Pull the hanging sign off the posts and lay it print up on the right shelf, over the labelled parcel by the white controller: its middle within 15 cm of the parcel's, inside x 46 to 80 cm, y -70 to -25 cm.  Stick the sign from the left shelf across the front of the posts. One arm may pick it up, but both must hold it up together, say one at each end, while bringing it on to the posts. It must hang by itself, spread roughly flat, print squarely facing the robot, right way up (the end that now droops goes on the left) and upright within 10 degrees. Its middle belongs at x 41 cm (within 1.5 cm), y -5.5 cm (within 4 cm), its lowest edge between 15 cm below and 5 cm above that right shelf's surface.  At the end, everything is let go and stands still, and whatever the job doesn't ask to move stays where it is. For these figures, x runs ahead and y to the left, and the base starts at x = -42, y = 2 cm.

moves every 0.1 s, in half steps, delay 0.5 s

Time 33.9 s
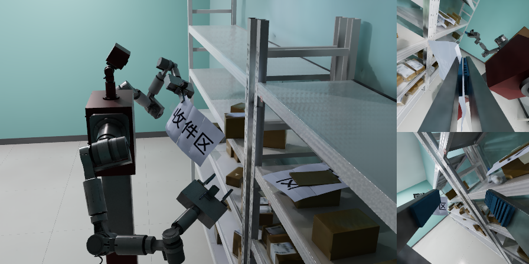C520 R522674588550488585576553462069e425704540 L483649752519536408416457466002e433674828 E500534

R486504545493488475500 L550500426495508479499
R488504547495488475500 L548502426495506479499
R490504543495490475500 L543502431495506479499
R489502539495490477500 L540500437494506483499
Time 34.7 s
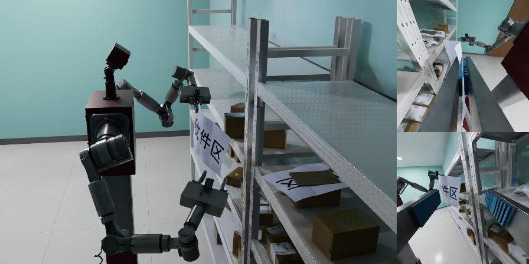C520 R517677608529482594595515473069e434709548 L501651719513530405402492484002e455678807 E500534

R497500506 L505498493
hold
hold
hold
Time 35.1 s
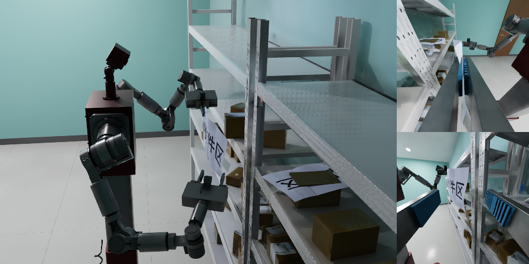C520 R515677614522482596597503478069e438710551 L508651709513525404401501487002e460680798 E500534

hold
hold
hold
hold
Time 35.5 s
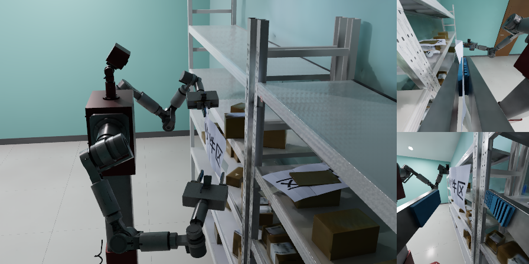C520 R515678615521482596598501479069e439710552 L509651708513525404401502488002e461680797 E500534

hold
hold
hold
hold
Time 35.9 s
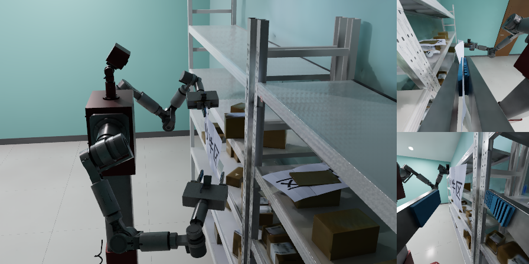C520 R515678615520482596598501479069e439710552 L509651708513525404401502488002e461680797 E500534

R505494509500500502491
R508488517498498502491
R514478534496494501500
R520468549494494503500
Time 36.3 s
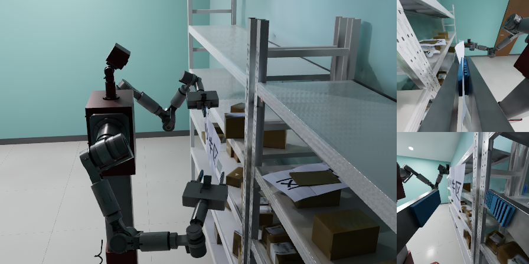C520 R515678615520482596598501479069e439710552 L509651708513525404401502488002e461680797 E500534

R524458562491492505500
R528456568491490505500
R524462568492492503489
R518468565494494501489
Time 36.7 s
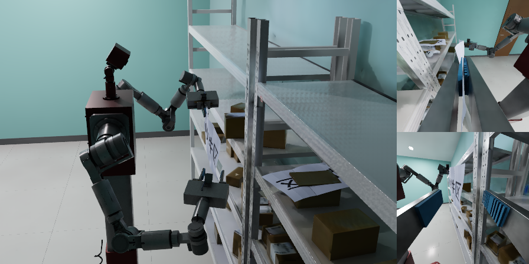C520 R516676618519483597598502481062e442709553 L509651708513525404401502488002e461680797 E500534

R510476564496496499495
R502484561e523492513
R500490550e513496510
R500494544
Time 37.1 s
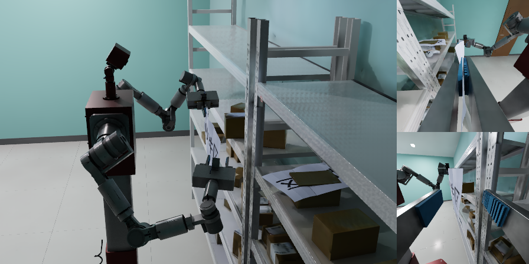C520 R521668631514490599599504487058e453706555 L509651708512525404401502488002e461680797 E500534

R500494532
R499496520
R499498508500500502460
R500498502500500502460
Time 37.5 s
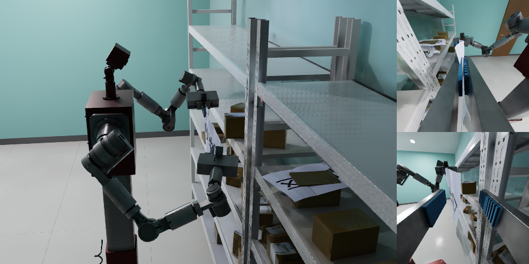C520 R523664644511493599599504489051e461703559 L509651708513525404401502488002e461680797 E500534

R500500500500500500472
R500500500500500500484
hold
hold
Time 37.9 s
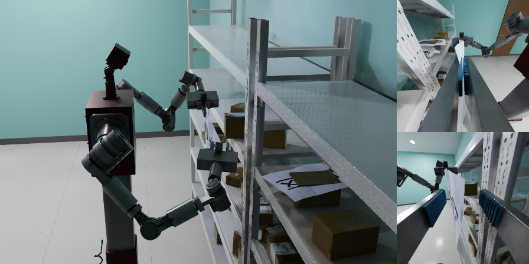C520 R523663650511492599599504489040e462703561 L509651708513525404401502488002e461680797 E500534

hold
hold
hold
hold
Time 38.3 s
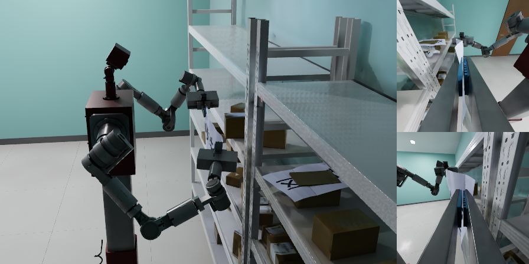C520 R523663650511492599599504489002e462703561 L509651708513525404401502488002e461680797 E500534

hold
R506494501 L508498501498494498499
R512490500498500500499 L514498502498490498499
R522484501494502499499 L530494506494484499499
R532476504492504499499 L543492510490478499499
R546464506488506496499 L557490511488474498499
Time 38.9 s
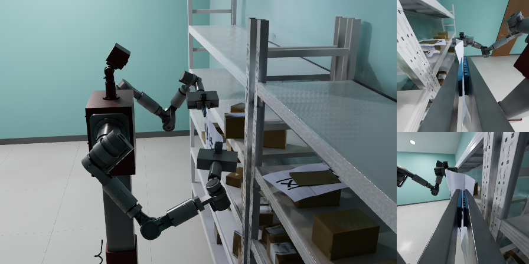C520 R523663650511492599599505489002e463703561 L509651708513525404401502488002e461680797 E500534

R554458507486508496499 L569488513486472498499
R556458507486508496499 L573488513486470498499
R558460507488506496499 L573488513488470500499
R558464507490504497499 L569492513490472501499
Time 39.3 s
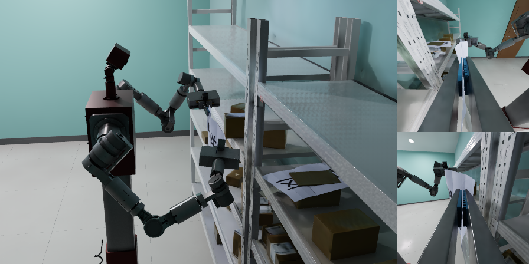C520 R526660651512495599599505488002e467700561 L514649708522521405402504479002e460682796 E500534

R553474509492504499499 L563492510492474501499
R547482508494502499499 L553496509494480501499
R539490507 L544498506496488501499
R531494506 L536498505498494502499
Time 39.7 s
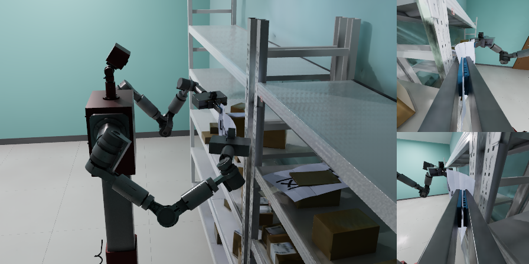C520 R538652652517504598598502483002e477690561 L529647711542512410410502457002e458687793 E500534

R528496504 L530498504
R524498503 L522498503
R518498504 L518500502
R516500504 L516498504
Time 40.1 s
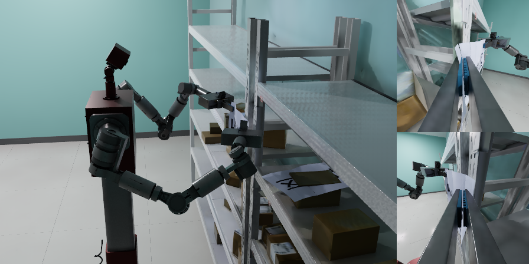C520 R549647654520509598598500480002e485680565 L541646713557508418418498443002e459689788 E500534

R512500504 L514498504
R506498501 L508498501
R504498501 L506498501
hold
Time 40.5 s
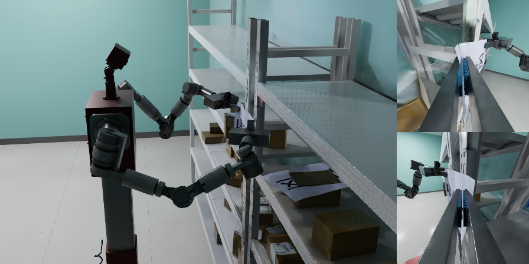C520 R555647654520510597598500480002e488676568 L547646714558507419419497442002e460688787 E500534

hold
hold
hold
R500500500500500498524 L500500500500500500524
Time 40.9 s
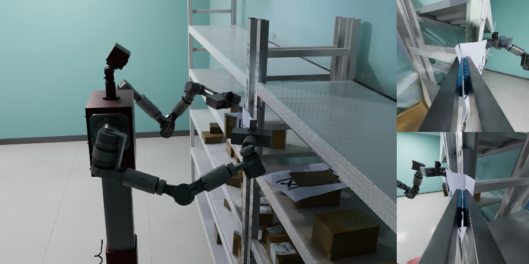C520 R557648655519510598598501480002e489675569 L549646714558507419419498442002e461686787 E500534

R500500500500500498524 L500500500500500500524
R500498500500500502509 L500500500502500498509
hold
hold
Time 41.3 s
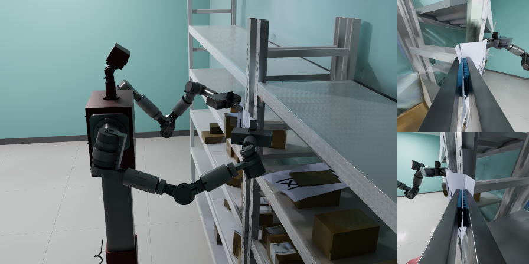C520 R557648655519510598598502480002e490675570 L549646714558507419418498442002e462686786 E500534

hold
R499500492500500500525 L495498509500500500525
R498498482500500500525 L492498517500500500525
R495498463500500500507 L486498534500500500507
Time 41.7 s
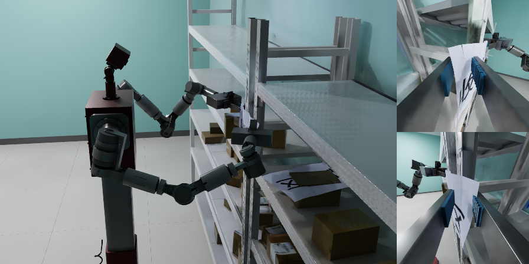C520 R557647655520509598598499480025e490675570 L550646714558507419419497442025e462686787 E500534

R493496447 L480498548
R485494442 L469496551
R477496441 L461496552
R467496441 L454498547
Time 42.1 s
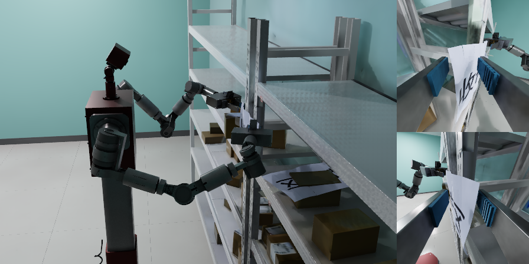C520 R557647654520509598598500480046e489675569 L549645715558507419419498442046e461686788 E500534

R459496444 L446498542
R469498462 L460498529
R481500475 L475500519
R492500487 L487500508
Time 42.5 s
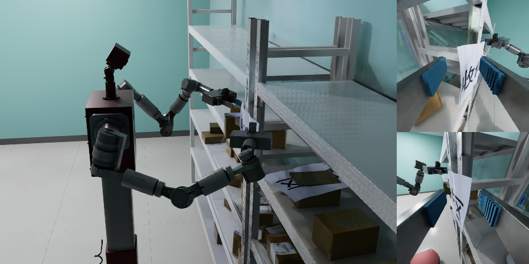C520 R554646643520510598598499480050e487676563 L544644725558507419419498442050e457687794 E500534

hold
hold
hold
hold
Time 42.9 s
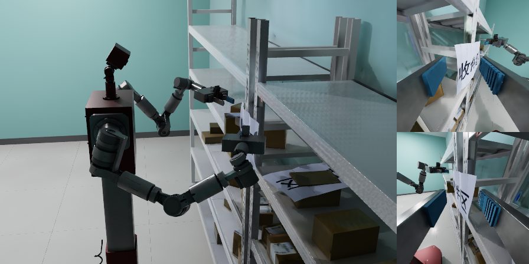C520 R547645633520509597598499480050e483678556 L534644733558507419419498442050e452689800 E500534

hold
hold
hold
hold
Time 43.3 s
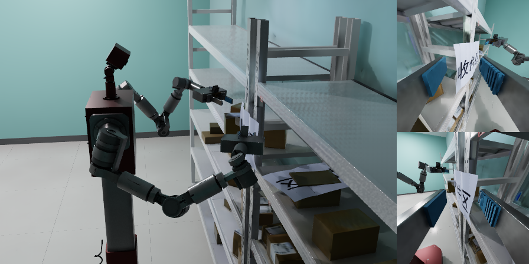C520 R547646632520510598598499480050e482678555 L533644733558507419419498442050e451690801 E500534

hold
hold
hold
hold
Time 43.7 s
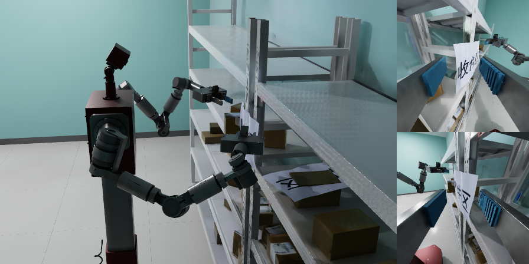C520 R547646632520510598598499480050e482678555 L533644733558507419419498442050e451690801 E500534

hold
hold
hold
hold
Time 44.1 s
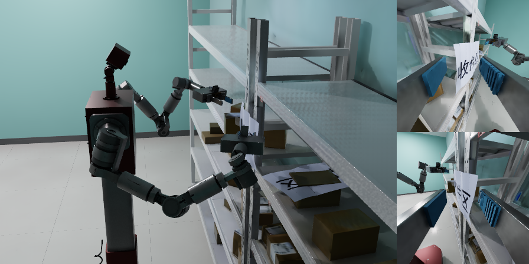C520 R547646632520510598598499480050e482678555 L533644733558507419419498442050e451690801 E500534

done
